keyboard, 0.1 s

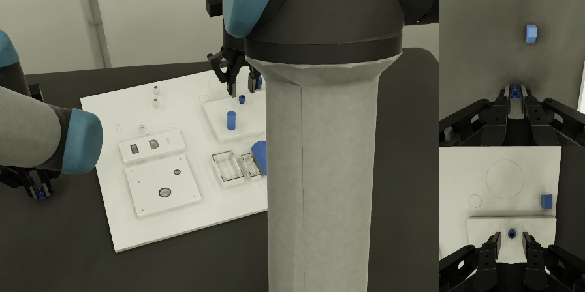R 42 651 769, 1 100 0, 95 -1 32, 31. L -309 689 549, 0 100 0, 95 0 32, 12. Camera 716, 0 73 68, 100 0 0

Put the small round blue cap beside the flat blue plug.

L> x9
